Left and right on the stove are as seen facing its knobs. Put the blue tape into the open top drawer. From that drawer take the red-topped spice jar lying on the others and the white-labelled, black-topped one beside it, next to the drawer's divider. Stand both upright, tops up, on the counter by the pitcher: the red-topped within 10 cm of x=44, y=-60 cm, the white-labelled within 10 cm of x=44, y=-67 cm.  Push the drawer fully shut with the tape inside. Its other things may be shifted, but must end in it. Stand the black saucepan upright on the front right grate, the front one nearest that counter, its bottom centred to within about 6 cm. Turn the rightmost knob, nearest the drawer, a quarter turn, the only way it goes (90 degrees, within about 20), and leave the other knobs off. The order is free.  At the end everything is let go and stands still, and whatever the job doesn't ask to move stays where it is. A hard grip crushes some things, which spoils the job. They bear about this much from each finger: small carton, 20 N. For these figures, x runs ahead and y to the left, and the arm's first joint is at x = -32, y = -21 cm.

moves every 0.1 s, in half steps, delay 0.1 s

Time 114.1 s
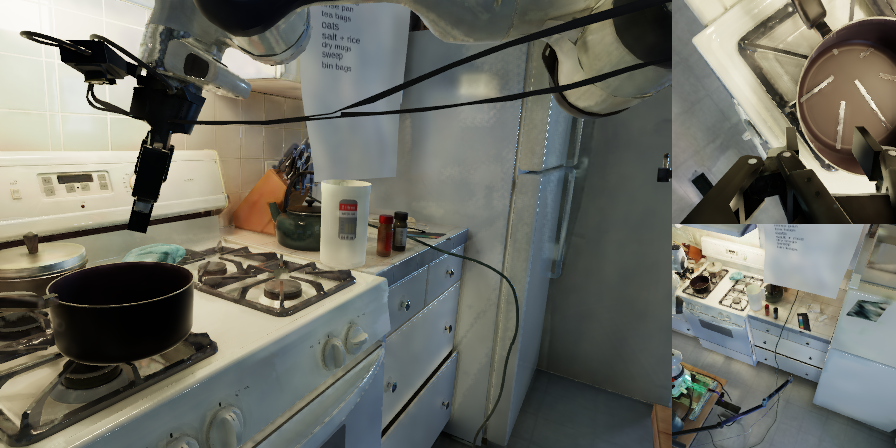C511 R439530378476597491464500593046e574473372

R502504498
R502504498
R500534490
R497564481
R493594474
R487612469
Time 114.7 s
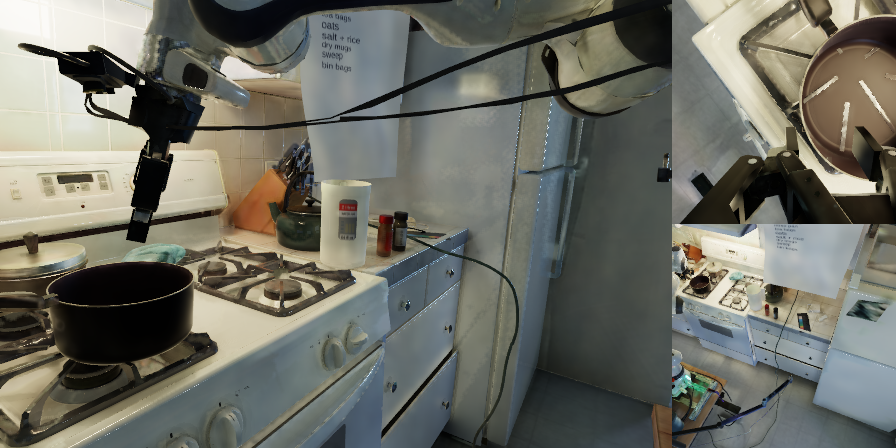C511 R439535377477597490463500593046e574473372

R482612474e481522482
R477606480e475532481
R472592485
R472580487
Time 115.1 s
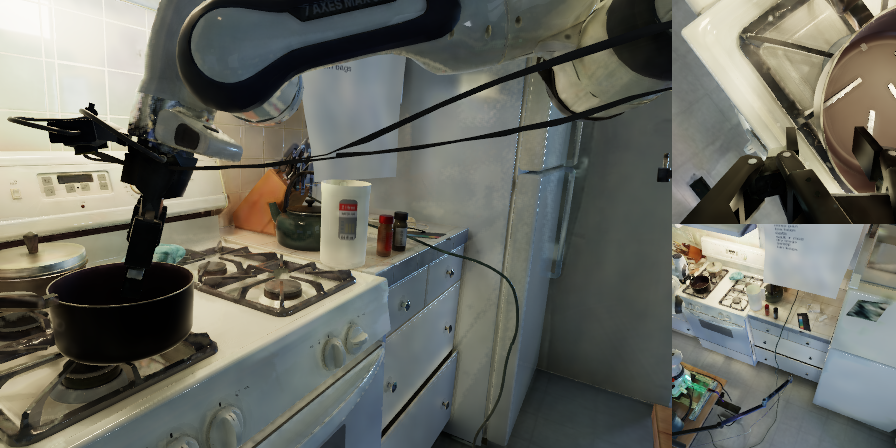C511 R438551374478597491463500593046e572475370

R475552491
R478530496
R482512497
R482502497
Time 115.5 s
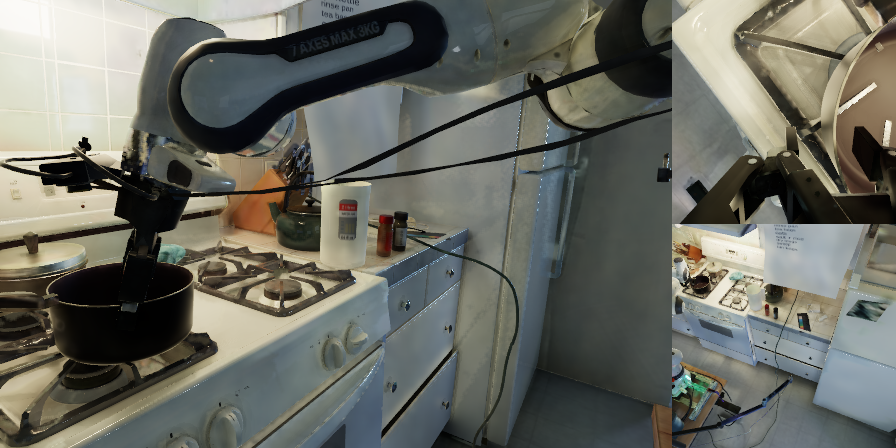C511 R437559373478597491464500593046e570478370

R483502495
R483502495
R485502495
R487504495
R491506496
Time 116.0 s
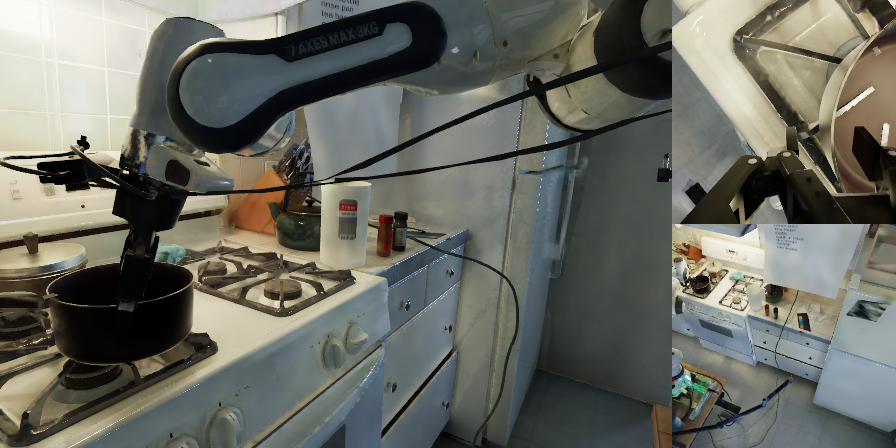C511 R436558373477597491464500593046e570479369

R492504497
R496502497
hold
hold
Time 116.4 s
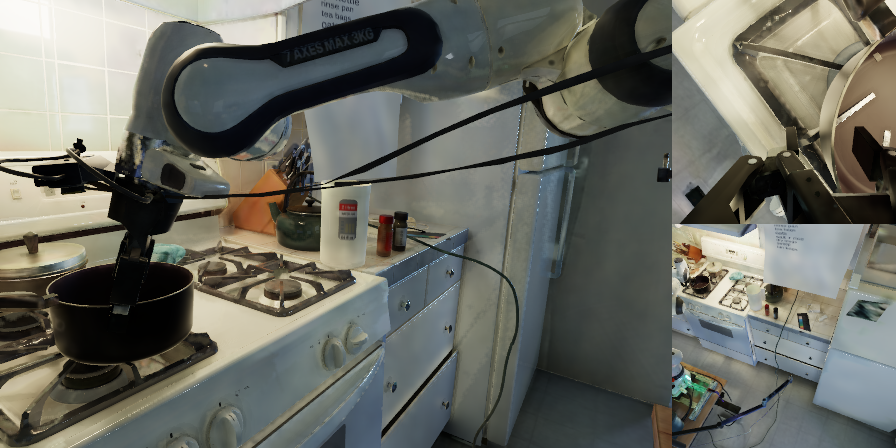C511 R434559372476597491464500593046e569480369

hold
R504498501
R504500503
R504500503
R504500503
R504500503
R504500503
R504500503
R504500503
R504500501
R504500501
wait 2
R504500499500500500460
R504500501500500500460
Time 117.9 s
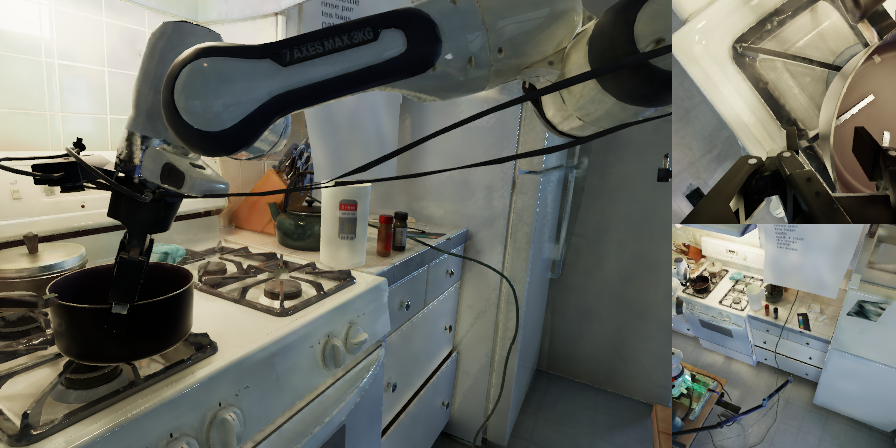C511 R434559372476597490464500593045e569480370

R504500501502500500460
R504500501502500500468
R504500501502500500478
R504500501502500500488
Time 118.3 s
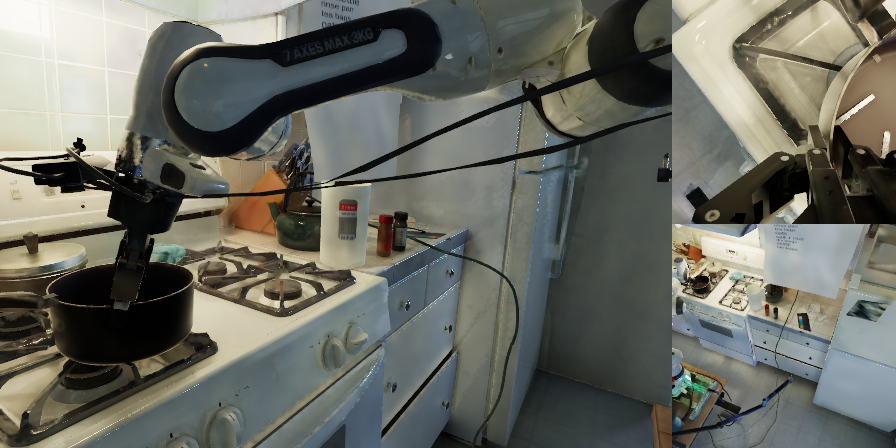C511 R434559373476597491464500593009e569480370

R504500499500500500495
R504500499500500500495
R504500499500500500495
R504500499
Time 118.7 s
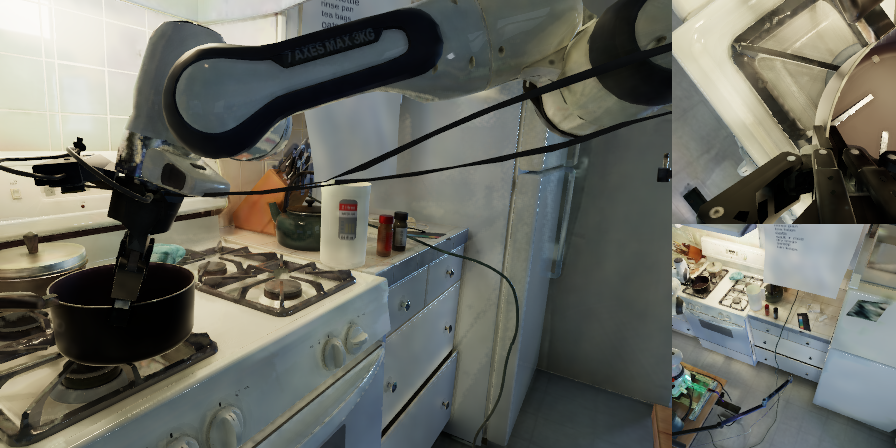C511 R434559373476597491463499593006e569480370

hold
hold
hold
hold
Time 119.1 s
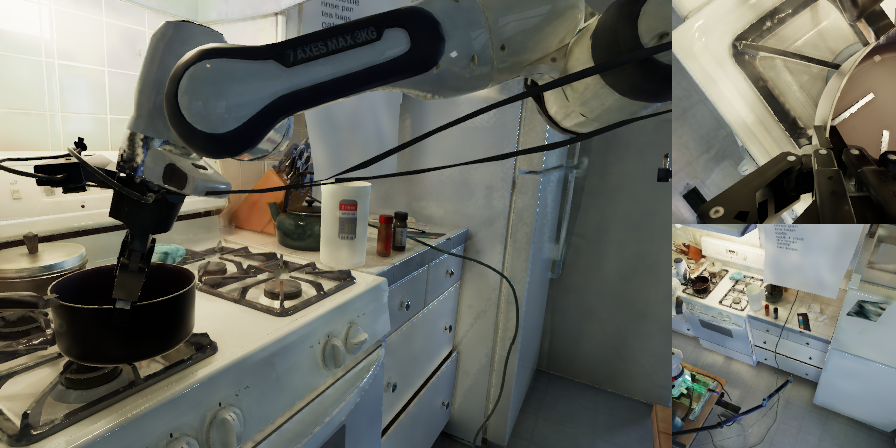C511 R435559372476597491463499593006e569479370

hold
R502474502502500500495
R501448504506500501495
R509420516509500504495
R515400527512500502496
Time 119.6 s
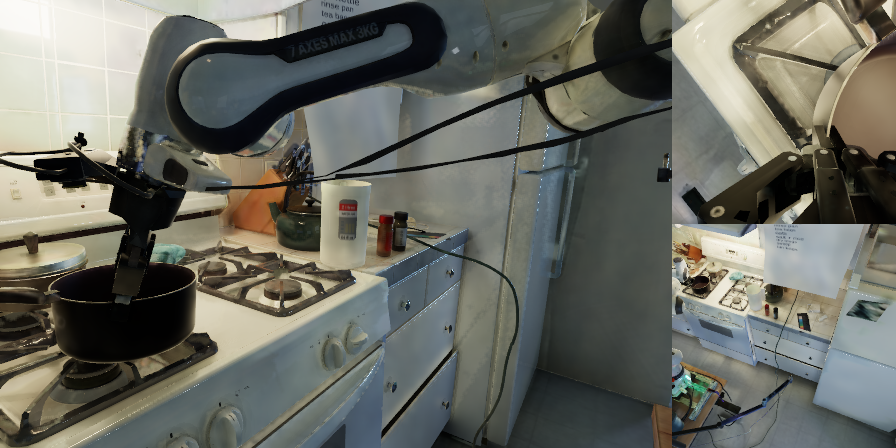C511 R435557373475597492463499593004e570478370

R533408565513502505496e542434492
R549418601513502505496e553426502
R565440632511500506496
R573456644507498505496
